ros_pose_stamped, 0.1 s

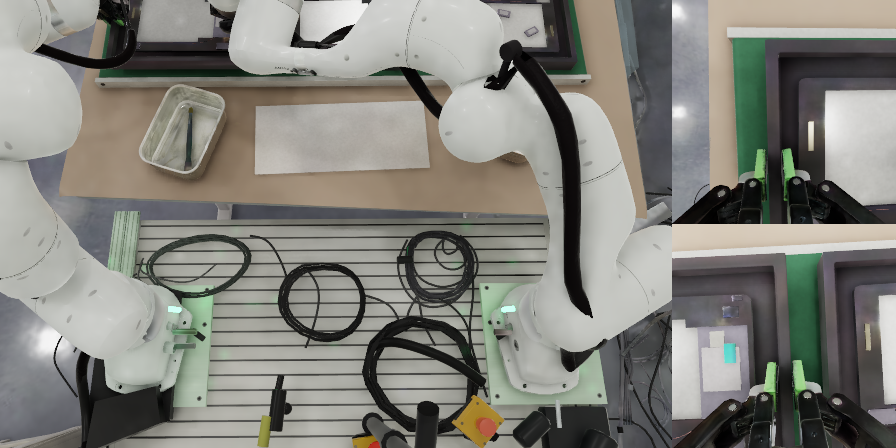R 604 190 79, 43 0 -90, -1 -100 0, 11. L 605 482 75, 30 -1 -95, -1 -100 1, 12. Camera -144 10 973, 31 0 -95, 0 -100 0
right_pose: {position: {x: 0.6039, y: 0.1898, z: 0.0793}, orientation: {x: -0.975, y: 0.003, z: -0.222, w: 0.000}}
right_gripper: {position: 0.0113}
left_pose: {position: {x: 0.6053, y: 0.4820, z: 0.0749}, orientation: {x: 0.988, y: -0.005, z: 0.153, w: 0.004}}
left_gripper: {position: 0.0118}

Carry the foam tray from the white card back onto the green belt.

right_pose: {position: {x: 0.6092, y: 0.1932, z: 0.0649}, orientation: {x: -0.974, y: 0.002, z: -0.226, w: -0.001}}
right_gripper: {position: 0.0002}
left_pose: {position: {x: 0.6095, y: 0.4863, z: 0.0592}, orientation: {x: 0.988, y: -0.006, z: 0.155, w: 0.000}}
left_gripper: {position: 0.0002}
